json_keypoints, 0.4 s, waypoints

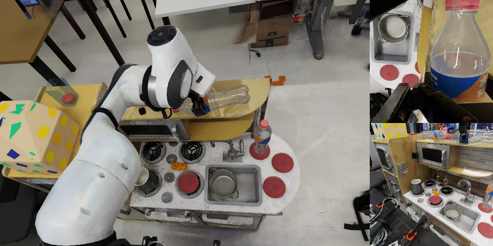R 768 -71 450, 13 -11 -99, 98 19 11, 65. Camera 308 -202 1141, 47 22 -85, 11 -97 -19
{"arm": {"points": [752.9, -58.0, 568.3, 726.8, -78.8, 445.4, 810.0, -62.9, 454.5]}}

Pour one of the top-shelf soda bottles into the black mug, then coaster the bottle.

{"arm": {"points": [743.3, -46.4, 607.7, 736.5, -63.5, 487.1, 780.2, -55.1, 491.7]}}
